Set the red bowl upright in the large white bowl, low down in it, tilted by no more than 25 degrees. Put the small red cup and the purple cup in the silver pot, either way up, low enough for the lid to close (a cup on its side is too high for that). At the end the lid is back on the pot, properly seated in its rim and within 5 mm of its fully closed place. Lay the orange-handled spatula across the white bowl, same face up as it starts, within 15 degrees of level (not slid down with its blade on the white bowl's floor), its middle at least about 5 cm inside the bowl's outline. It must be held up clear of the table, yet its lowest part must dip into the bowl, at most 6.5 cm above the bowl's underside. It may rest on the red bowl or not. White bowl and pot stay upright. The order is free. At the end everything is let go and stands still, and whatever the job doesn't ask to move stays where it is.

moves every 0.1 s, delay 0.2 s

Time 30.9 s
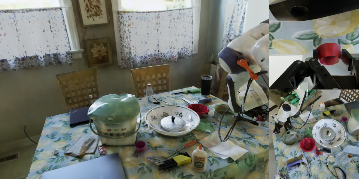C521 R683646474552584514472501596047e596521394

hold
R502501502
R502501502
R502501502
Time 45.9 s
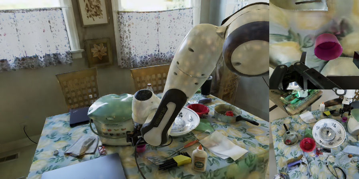C521 R496642429492593536402500478084e562508345

R496512506
R496508504
R497507503
R497506503
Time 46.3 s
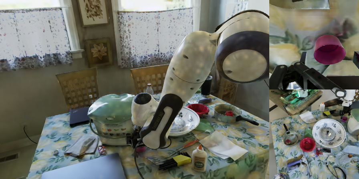C521 R495646431493593536402501479084e559511347

R499505501
R502503499
R502502498
R502500498
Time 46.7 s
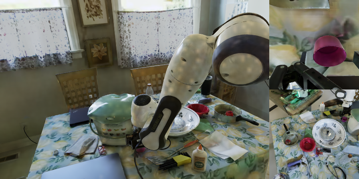C521 R495648432493593536402501479084e558512347

R502500498
R502500498
R502500498499499501460
R502500498499499501460
R502500498499499501460
